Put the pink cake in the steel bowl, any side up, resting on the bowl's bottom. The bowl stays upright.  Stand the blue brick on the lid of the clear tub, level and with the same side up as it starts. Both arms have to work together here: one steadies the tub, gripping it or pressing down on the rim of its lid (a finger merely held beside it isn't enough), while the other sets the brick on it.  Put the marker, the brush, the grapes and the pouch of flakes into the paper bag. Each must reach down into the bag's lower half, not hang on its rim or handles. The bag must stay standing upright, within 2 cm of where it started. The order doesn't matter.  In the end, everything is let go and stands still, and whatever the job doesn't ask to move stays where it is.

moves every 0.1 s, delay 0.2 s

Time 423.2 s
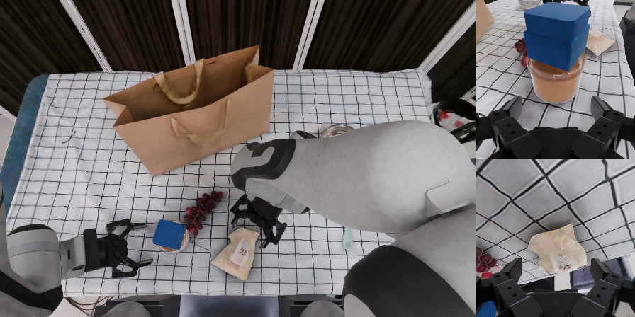C568 R506705274462577449580499439085e544554248 L441707271583551523527500404084e419560260

R501498500
R500498499
R500498498
R500498498
R500498498
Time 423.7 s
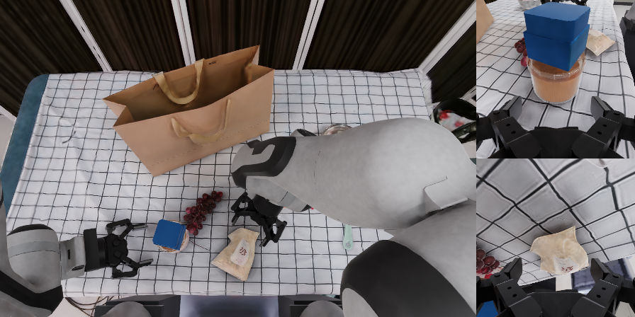C568 R506705275462577449579499439085e543554249 L441707271583551523527500404084e419560260

R500498498
R500498498
R500498498
R500498498
R500498499
R500498499
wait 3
R499506497
R497513495
R495521493500501500500
R495528493
R497530495
R498529497
R499523500
